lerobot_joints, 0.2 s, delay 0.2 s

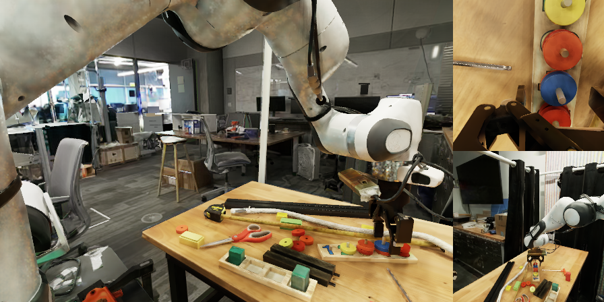R joints -2 53 -11 -85 12 137 29, 697 -136 36, -1 -1 -100, 72 69 -1, 66. Camera 58 -301 387, 64 74 -20, 76 -65 -2
{"j1.pos": -2.0, "j2.pos": 53.3, "j3.pos": -10.9, "j4.pos": -84.6, "j5.pos": 11.9, "j6.pos": 137.4, "j7.pos": 28.8, "grip.pos": 81}

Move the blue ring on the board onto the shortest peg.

{"j1.pos": -1.9, "j2.pos": 52.2, "j3.pos": -10.7, "j4.pos": -86.0, "j5.pos": 11.9, "j6.pos": 137.7, "j7.pos": 28.7, "grip.pos": 81}
